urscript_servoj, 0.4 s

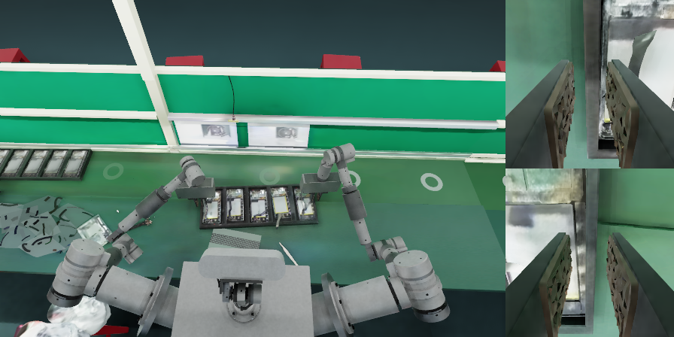R joints 133 -94 -85 -84 21 119 17, 472 -263 58, 1 1 -100, 10 -100 -1, 20. L joints 49 98 -66 -94 -33 116 -61, 426 229 61, -1 0 -100, 8 -100 0, 17. Camera -165 -30 1217, 56 3 -83, 4 -100 -1
servoj([2.3212, -1.6348, -1.4827, -1.4578, 0.3618, 2.0808, 0.2908]) # right
rq_move(190) # right
servoj([0.8536, 1.7087, -1.1564, -1.6396, -0.5715, 2.0164, -1.0568]) # left
rq_move(200) # left

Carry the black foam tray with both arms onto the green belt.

rq_move(192) # right
servoj([0.8505, 1.7068, -1.1571, -1.6277, -0.5716, 2.0081, -1.0511]) # left
